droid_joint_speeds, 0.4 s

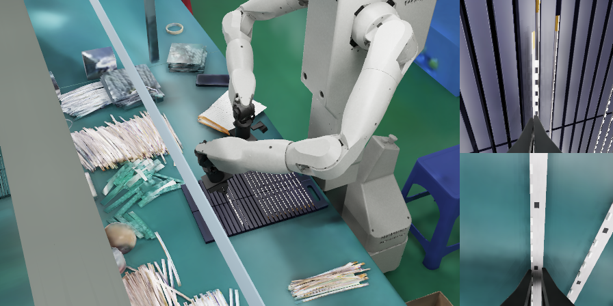R joints -40 -43 83 109 52 30 75, 372 -78 13, 0 -1 -100, -17 99 -1, 9. L joints 60 33 -90 -78 -3 43 80, 526 106 37, -31 2 -95, -95 5 31, 1. Camera 1083 1425 1556, -29 -67 -68, -92 40 0

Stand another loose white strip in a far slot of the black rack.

[0.00, 0.00, 0.00, 0.00, 0.00, 0.00, 0.00, 0.97, -0.01, 0.00, 0.00, 0.00, 0.00, 0.00, -0.01, 1.00]
